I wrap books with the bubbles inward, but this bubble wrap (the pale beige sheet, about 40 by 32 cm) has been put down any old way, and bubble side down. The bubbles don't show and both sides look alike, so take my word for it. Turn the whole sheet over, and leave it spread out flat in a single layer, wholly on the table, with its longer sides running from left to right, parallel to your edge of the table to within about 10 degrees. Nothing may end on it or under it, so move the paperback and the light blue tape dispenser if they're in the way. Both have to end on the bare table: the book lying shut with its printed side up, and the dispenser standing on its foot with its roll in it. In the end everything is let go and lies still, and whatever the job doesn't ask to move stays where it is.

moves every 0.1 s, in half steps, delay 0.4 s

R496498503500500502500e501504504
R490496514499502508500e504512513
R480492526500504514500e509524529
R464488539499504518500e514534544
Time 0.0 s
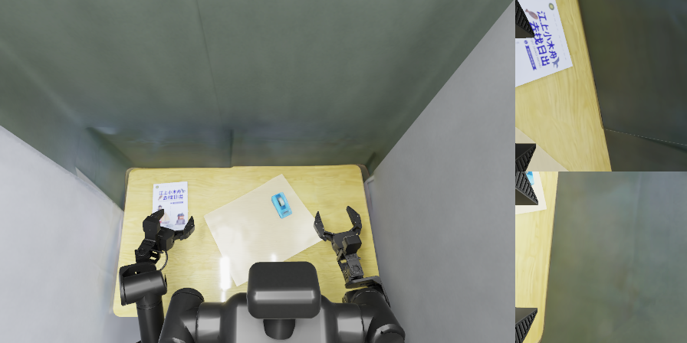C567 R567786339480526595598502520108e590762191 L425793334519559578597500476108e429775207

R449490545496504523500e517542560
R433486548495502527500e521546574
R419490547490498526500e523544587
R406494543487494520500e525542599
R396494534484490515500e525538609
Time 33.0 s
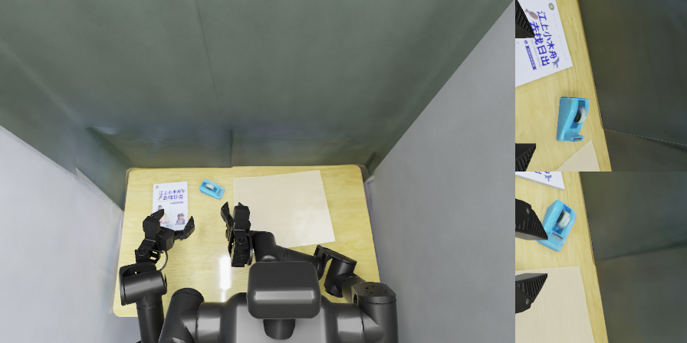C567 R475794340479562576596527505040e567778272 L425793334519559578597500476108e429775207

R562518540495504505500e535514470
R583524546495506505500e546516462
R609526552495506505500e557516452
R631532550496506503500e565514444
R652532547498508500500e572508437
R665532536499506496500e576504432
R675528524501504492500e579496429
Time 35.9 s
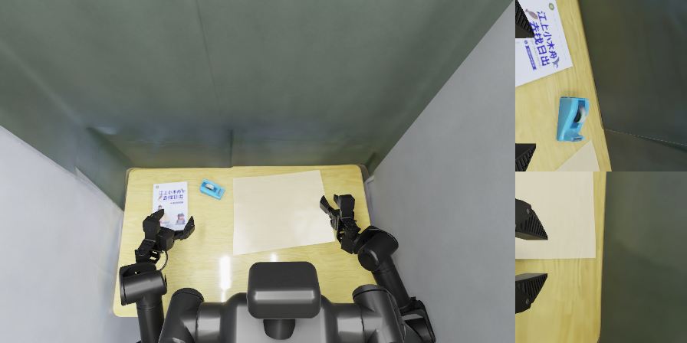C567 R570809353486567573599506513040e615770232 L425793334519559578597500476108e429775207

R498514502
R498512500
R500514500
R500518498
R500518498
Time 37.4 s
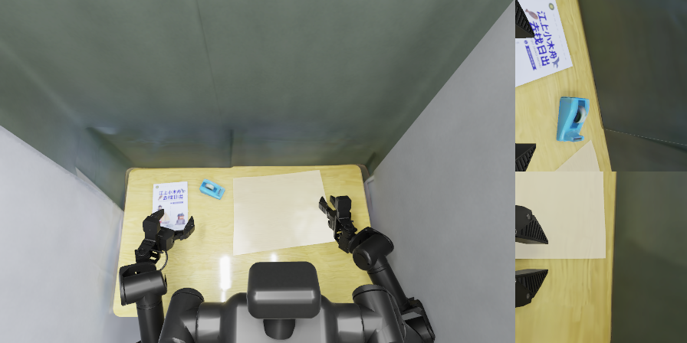C567 R570817354486567573599506514021e614770232 L425793334519559578597500476108e429775207

R500500500500500500493
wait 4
R502494487500504500493
R506490475500508500493
R505492469500508500493
R503496473500506500493
R502496477500506502493
R502498487
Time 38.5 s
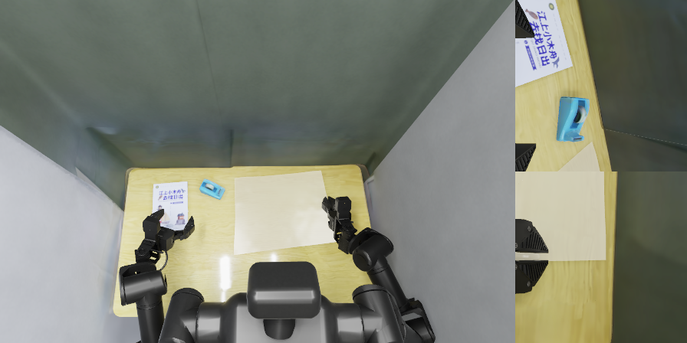C567 R571817353488567573599505512009e614770231 L425793334519559578597500476108e429775207

R504498489500504500493
R504498489
R504498485500506500493
R504498485500506500493
R502496487
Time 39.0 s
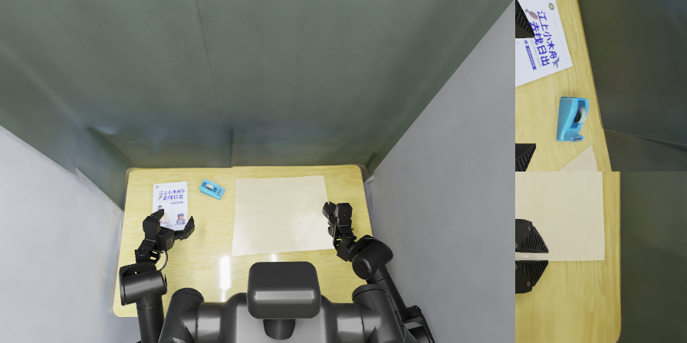C567 R571816347491567574600506508009e613770225 L425793334519559578597500476108e429775207

R503498493
hold
hold
hold
hold
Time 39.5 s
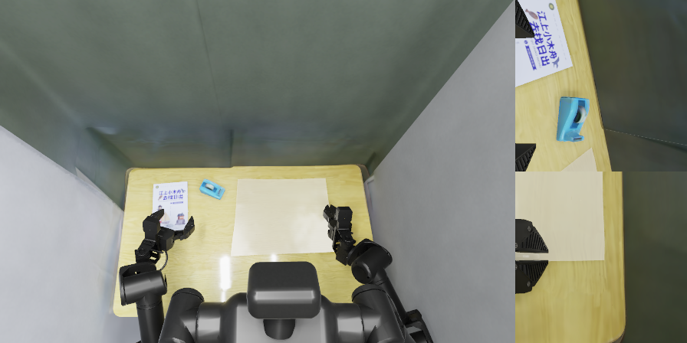C567 R572816344493567574600505505009e612770222 L425793334519559578597500476108e429775207

R500498502502502500533
R500498502500502500533
R498500498500500502527
R498498500500500502511
hold
hold
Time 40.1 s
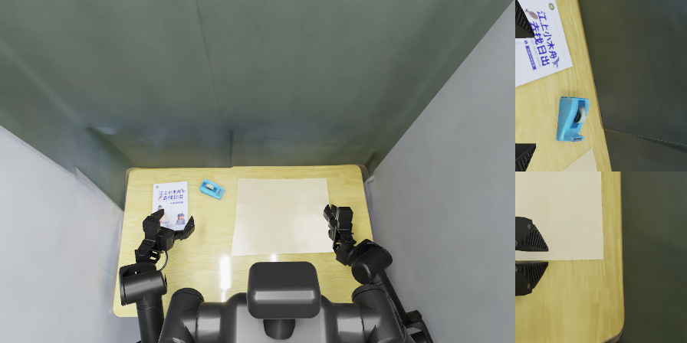C567 R572816344494567574600505504021e612769222 L425793334519559578597500476108e429775207

hold
hold
R502486500
R502474498
R505442495
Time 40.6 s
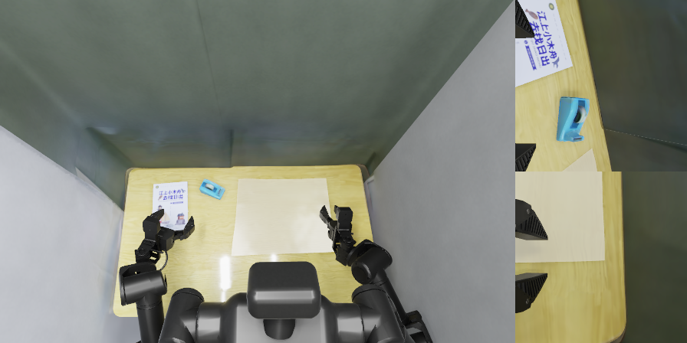C567 R572816344493567574600506504040e612770222 L425793334519559578597500476108e429775207

R505420493
R510404496
R510404496
R509440503
R505476507
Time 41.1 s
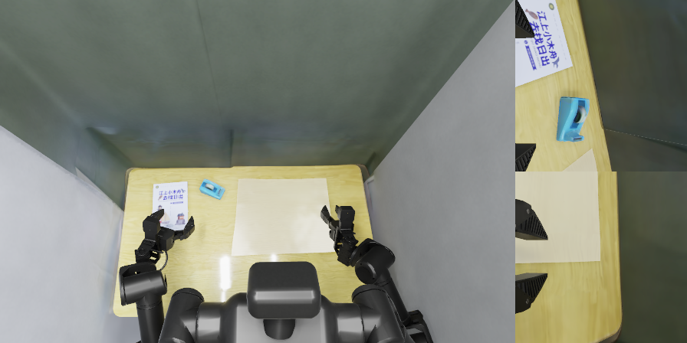C567 R572808342493568573600506504040e612770222 L425793334519559578597500476108e429775207

hold
hold
hold
hold
hold
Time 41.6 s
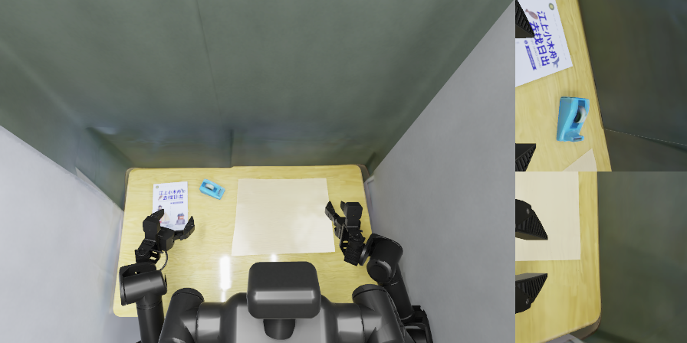C567 R573794342493567574600506504040e612771227 L425793334519559578597500476108e429775207

hold
hold
hold
hold
hold
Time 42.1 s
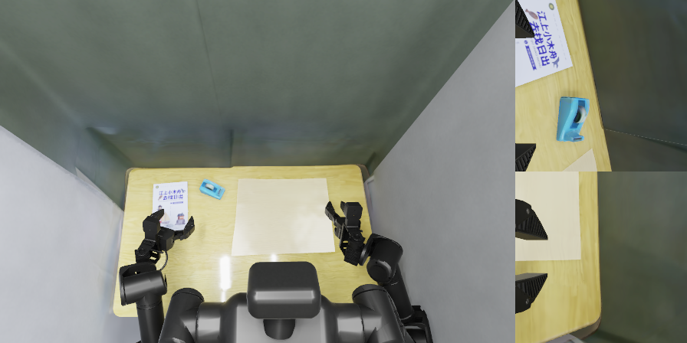C567 R573794342493567574600506504040e612771227 L425793334519559578597500476108e429775207

hold
hold
